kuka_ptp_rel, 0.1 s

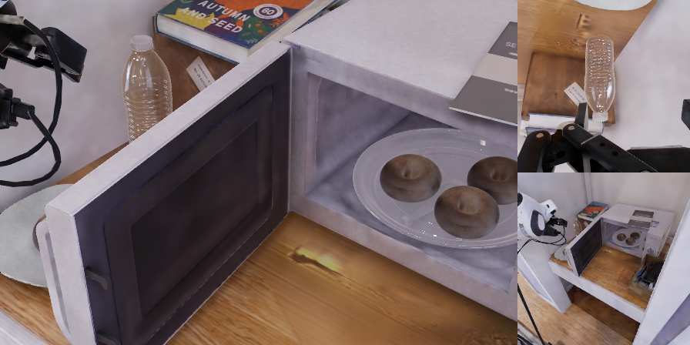R joints 67 20 -38 -131 5 190 14, 613 320 235, 66 21 -72, -29 96 0, 88. Camera 117 -334 641, 66 48 -57, 59 -81 0

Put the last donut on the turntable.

PTP_REL {A1 0.38, A2 1.14, A3 0.32, A4 -0.98, A5 0.88, A6 1.36, A7 0.90}
GRIP(87.5)
